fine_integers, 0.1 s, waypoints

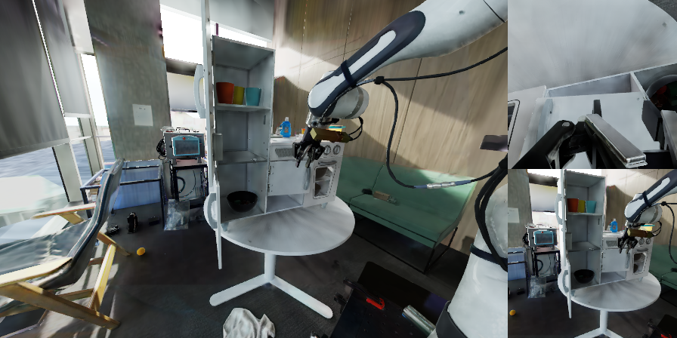R 492 -198 -80, 27 -5 -96, 50 86 9, 44. Camera 134 409 88, 71 -65 -28, -67 -74 3
49226,-19779,-7997,7580,27638,309,4442

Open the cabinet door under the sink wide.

49585,-26145,-8040,7419,27985,798,4501
